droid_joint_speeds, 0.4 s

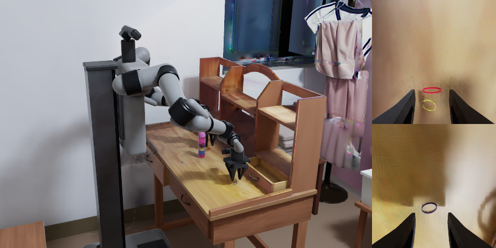R joints -12 76 -36 -122 -21 29 -62, 356 -314 28, 0 0 -100, 100 -2 0, 32. L joints -17 33 -47 -114 -47 55 -78, 411 64 29, 2 -14 -99, -100 -7 -1, 33. Camera -432 -1626 831, 36 87 -34, 92 -39 0

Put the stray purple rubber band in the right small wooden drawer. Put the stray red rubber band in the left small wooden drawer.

[0.05, -0.04, -0.01, 0.04, -0.05, -0.01, 0.05, 0.63, 0.05, 0.00, 0.03, 0.05, 0.02, -0.07, 0.08, 0.58]
